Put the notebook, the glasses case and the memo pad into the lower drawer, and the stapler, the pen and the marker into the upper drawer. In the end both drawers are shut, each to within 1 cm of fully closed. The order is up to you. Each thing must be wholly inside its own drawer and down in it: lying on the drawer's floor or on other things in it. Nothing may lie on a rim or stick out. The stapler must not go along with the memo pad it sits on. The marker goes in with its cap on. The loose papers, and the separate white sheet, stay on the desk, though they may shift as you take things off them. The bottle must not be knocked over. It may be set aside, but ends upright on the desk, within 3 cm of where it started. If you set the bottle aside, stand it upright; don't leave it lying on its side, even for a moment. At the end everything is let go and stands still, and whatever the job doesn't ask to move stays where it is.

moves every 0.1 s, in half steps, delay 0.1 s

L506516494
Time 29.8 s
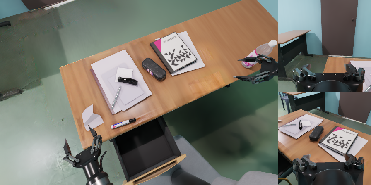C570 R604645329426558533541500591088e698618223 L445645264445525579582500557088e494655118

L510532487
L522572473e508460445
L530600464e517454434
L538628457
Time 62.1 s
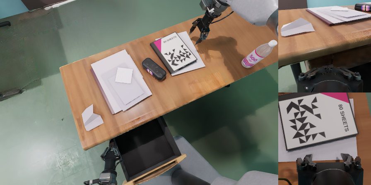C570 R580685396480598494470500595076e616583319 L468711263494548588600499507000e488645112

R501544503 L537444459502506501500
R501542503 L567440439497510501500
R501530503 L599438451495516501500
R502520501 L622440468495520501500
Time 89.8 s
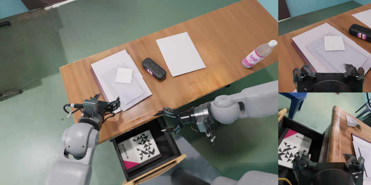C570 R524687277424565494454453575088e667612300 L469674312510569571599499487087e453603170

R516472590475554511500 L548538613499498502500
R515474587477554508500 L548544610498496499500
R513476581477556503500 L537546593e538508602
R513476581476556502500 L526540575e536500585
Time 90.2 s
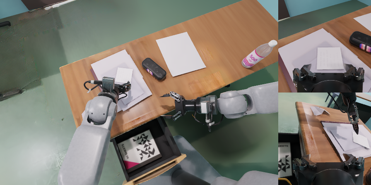C570 R527681297422560515493467594088e672607297 L479681334509570571599499489087e458606193

R511474578477556501500 L508534546
R510474584478558499500e483540506 L504526532
R506470586476556498500e473550510 L503518515
R510474591472556496500 L500508504
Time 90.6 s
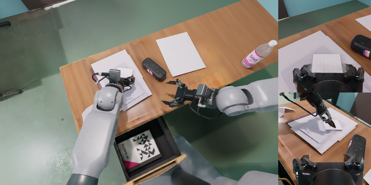C570 R529677314434566535534485593088e669611299 L482687343508570571599499489087e463607204

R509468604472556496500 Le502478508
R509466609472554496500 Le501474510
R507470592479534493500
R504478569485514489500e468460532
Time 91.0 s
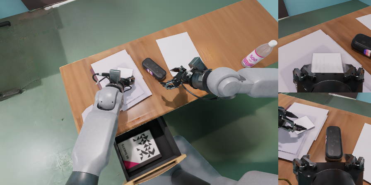C570 R532672334453578542566500575088e660619303 L482688343508570571599499489087e464605206

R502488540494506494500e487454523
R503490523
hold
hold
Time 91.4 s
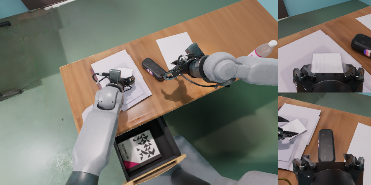C570 R533670340457581540569501572088e656615307 L482688343508570571599499489087e464605206

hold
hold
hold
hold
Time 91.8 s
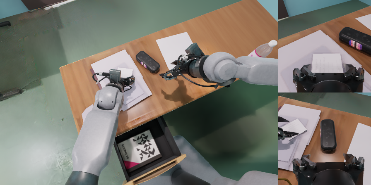C570 R533670341457581540569501572088e656615307 L482688343508570571599499489087e464605206

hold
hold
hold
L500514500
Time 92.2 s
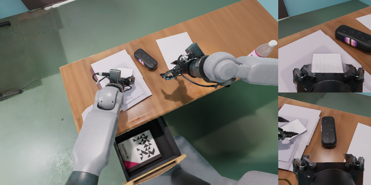C570 R533670341457581540569501572088e657615307 L482688343508570571599499489087e464605206

L497530501
L499526497
L498514496
L499506497499498502489
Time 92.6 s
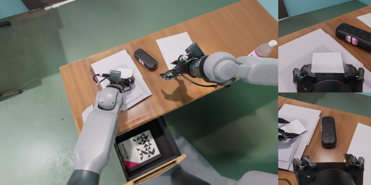C570 R533670341457581540569501572088e657615307 L482691344508570571599499489087e465606206

L499506497499498502489
L502508497497500501492
L503508495498500499493
L503506495498500499493
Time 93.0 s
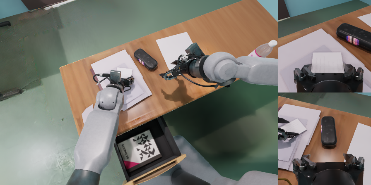C570 R533670341457581540569501572088e657615307 L481691344507570571600500490084e465606206

L502506497
L502506497
L502506497
L502504497
L501504498
L501504498
L502504497
L502504497
L505486487500500500460
L508468477
L523444444500504500490
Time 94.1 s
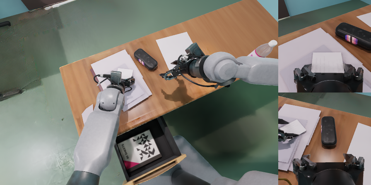C570 R533670341457581540569501572088e657615307 L482690342507571570599500490084e463605204

L535424419502508501490
L549430394504512500490
L559446381504514500490
L559466372502516501490e473458397
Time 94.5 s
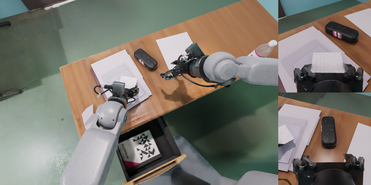C570 R533670341457581540569501572088e657615307 L489680323511571570599499485084e456598188

L560474371502516501490e481460397
L556484370502516501490
L556494370503516499490
L556506370503518499490
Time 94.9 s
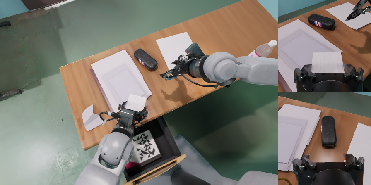C570 R533670341457581540569501572088e657615307 L500678296518571568597500474084e453593167

L556516370502516501490
L552536377500516500490
L551552382501516498490
L535586403501516498490
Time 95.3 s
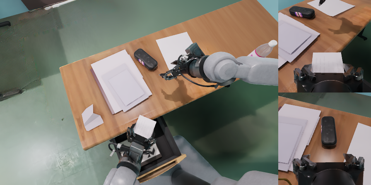C570 R533670341457581540569501572088e657615307 L511683270526571566593501462084e453594148

L529610422499516497490
L508630454498512499490e500556509
L496642479498512499490e496568535
L488646505500512500490
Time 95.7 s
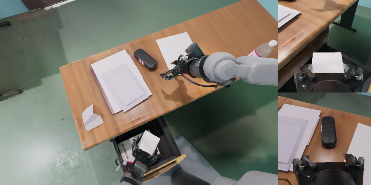C570 R533670341457581540569501572088e657615307 L516706256535570562587500451084e455602144

L481644517501512503490
L479636516499510502490
L480628514499508502490e515578555
L484600512e517566535
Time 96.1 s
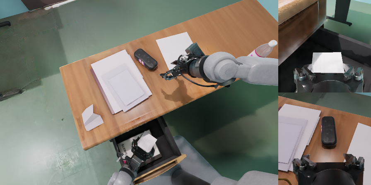C570 R533670341457581540569501572088e657615307 L515734258541570559582500443084e455616157

L487572511
L489544512
L490528510
L492520509
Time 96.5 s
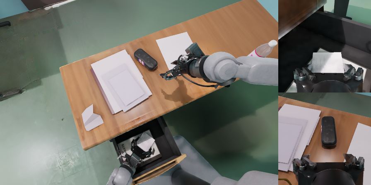C570 R533670341457581540569501572088e657615307 L514749259541571558582499443084e457626163

L494518510
L495508509502502501514
L493500508502502501505
L493496508
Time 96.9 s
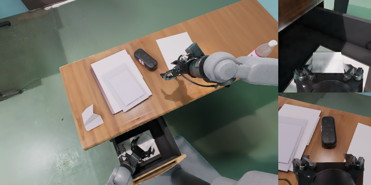C570 R533670341457581540569501572088e657615307 L514752259541571558582499442085e458628164

L492496509
L492496509
L492496509
L493496508
L495496504
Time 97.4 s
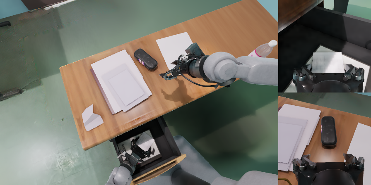C570 R533670341457581540569501572088e657615307 L514752259541571558581500442087e458628164

L498496503
hold
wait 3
R490490513 L500482493
R482480524 L497466485500498500500
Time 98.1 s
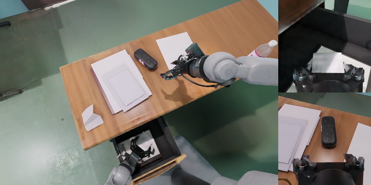C570 R532670341457581540569501572088e656614307 L513751260541570558581500442087e458627163

R457500551 L494436458500490500489
R439526574 L496414435500484500489
R438552580 L496408410499480497473
R444560581 L497408401501480498479
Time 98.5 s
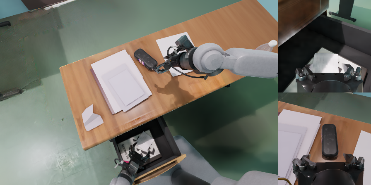C570 R522672351456581540569501573088e647613311 L510737251535571562586501450075e457618149

R463554557 L493422388500478500467
R478540538 L495430384499476497477e556440345
R492520518e483478509 L490450377499476497467e571440352
R498512503e492466509 L486464372499476497478
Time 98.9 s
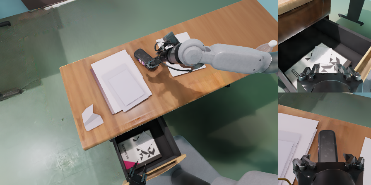C570 R515681361457581540569501572088e638615314 L507722228524570567593502464037e464604120

R501496505 L480494366498484496473
L478518365498492496484
L464556390497494501487
Re497472505 L459582410
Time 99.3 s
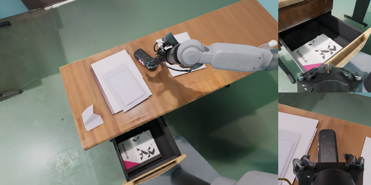C570 R515681361457581540569501572088e637611315 L502721204519569570596501473002e476595102

Re496464507 L468574454
R502498504 L477558487
L491528504
L499512497
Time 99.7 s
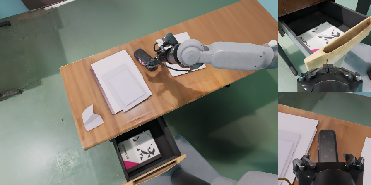C570 R515681361457581540569501572088e637608316 L496733198518570569597501474000e472598107

L501504494
L503502495
L503502495
L503502495
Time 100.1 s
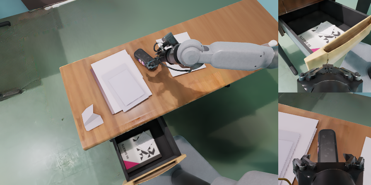C570 R515681361457581540569501572088e637607316 L496734197518570569596501474000e472599107

L502502497
hold
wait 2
R493514508
R487526518
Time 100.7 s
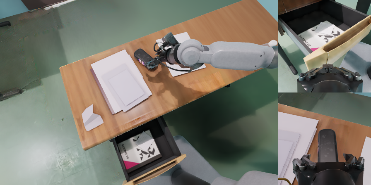C570 R515681362457581540569501572088e636607316 L496734197518570569597501474000e472599107

R483544522
R481552526
R486544520e468494507
R492532514e475486507
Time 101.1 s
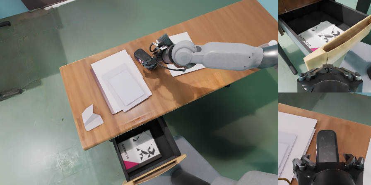C570 R511689366457581540569501572088e632609317 L496734197518570569597501474000e472599107

R493520512
R492518507
R496512502500500500460
R498508499500500500460e495494501
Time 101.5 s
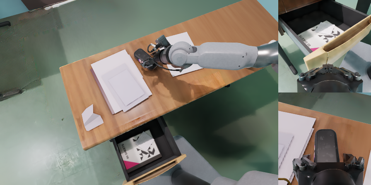C570 R510693368457581540570501572083e629608318 L496734197518570569597501474000e472599107

R499502497500500500460e495492501
R499500497501500498460
R498500499501500498460
R497500498500500500460
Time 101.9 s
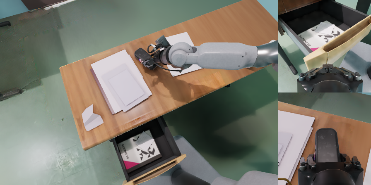C570 R510694369458581541570501571064e628607318 L496734197518570569597501474000e472599107

hold
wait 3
R500480493
R502460488
R509426457502494501490
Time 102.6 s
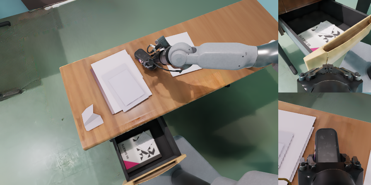C570 R510692367458581540570501571064e629606318 L496734197518570569597501474000e472599107

R515406430502488501490
R517414394501482503490
R519432375501478503490
R524454362500476500490
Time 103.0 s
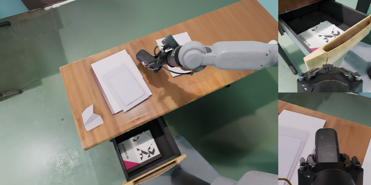C570 R514677351455581537564501577064e638601316 L496734197518570569597501474000e472599107

R521460358500476500490
R521474355500474500490
R521482355502474501490
R521494355502474501490
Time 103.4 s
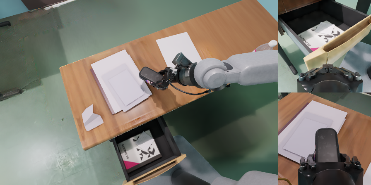C570 R519670323449581529550501587064e647599313 L496734197518570569597501474000e472599107

R517504353500472500490
R517518353498474499490
R515524357500476500490
R508540357500474500490
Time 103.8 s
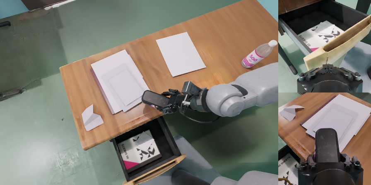C570 R522672294445581520534500594064e648600313 L496734197518570569597501474000e472599107

R504552360498474499490
R498574374498478499490
R490588384498480499490
R485610409497484498490
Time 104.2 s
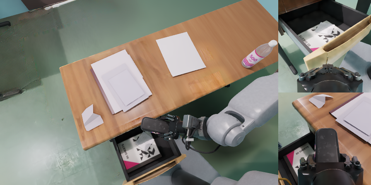C570 R522684267442580510517500598064e637608316 L496734197518570569597501474000e472599107

R480622431498488499490
R479638460e449596480
R475642474e461598471
R478646494
